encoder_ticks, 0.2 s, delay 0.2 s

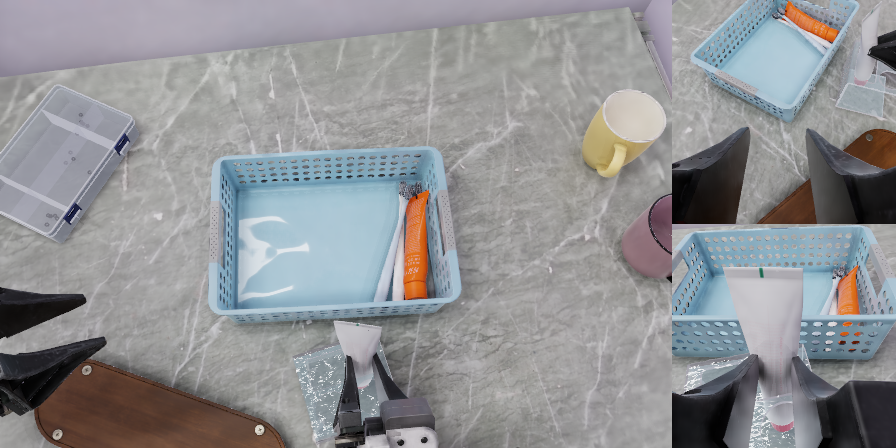R joints 77 111 30 79 79 4, 231 -29 108, 100 -3 0, -3 -100 -6, 24. L joints 17 71 52 -36 74 54, 286 228 223, 42 -88 -22, -90 -44 0, 44. Camera 134 15 743, 38 -6 -92, -14 -99 0
2928,3309,2390,2951,2950,2097,24,2239,2855,2636,1633,2892,2665,44

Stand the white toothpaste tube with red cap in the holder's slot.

2928,3309,2391,2952,2950,2091,35,2239,2855,2636,1633,2892,2665,45
